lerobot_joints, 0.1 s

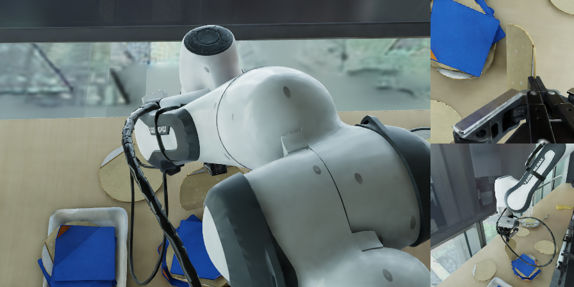R joints 20 44 -3 -100 2 144 92, 629 195 126, 0 1 -100, 97 24 0, 3. Camera -10 190 1211, 53 0 -85, -1 -100 0
{"j1.pos": 19.6, "j2.pos": 44.0, "j3.pos": -2.7, "j4.pos": -99.8, "j5.pos": 2.3, "j6.pos": 143.7, "j7.pos": 91.8, "grip.pos": 3}

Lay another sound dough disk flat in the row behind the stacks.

{"j1.pos": 19.6, "j2.pos": 44.3, "j3.pos": -2.7, "j4.pos": -99.3, "j5.pos": 2.3, "j6.pos": 143.5, "j7.pos": 91.9, "grip.pos": 3}
